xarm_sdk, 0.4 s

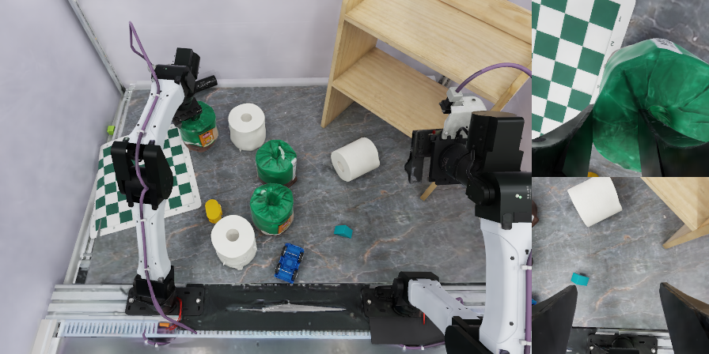R 217 -295 333, 75 5 -66, 7 -100 0, 77. L 490 289 137, 37 36 -86, 60 -79 -7, 36. Camera -161 11 951, 49 3 -87, 1 -100 -3
right.set_servo_cartesian([216.8, -294.9, 333.4, -179.9, -49.0, 3.9])
right.set_gripper_position(730)
left.set_servo_cartesian([489.6, 288.8, 136.6, -175.1, -30.4, 34.7])
left.set_gripper_position(338)

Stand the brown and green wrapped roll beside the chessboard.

right.set_servo_cartesian([217.0, -294.9, 333.3, -179.9, -49.0, 4.0])
right.set_gripper_position(733)
left.set_servo_cartesian([518.9, 285.5, 138.0, -178.5, -31.8, 33.9])
left.set_gripper_position(0)
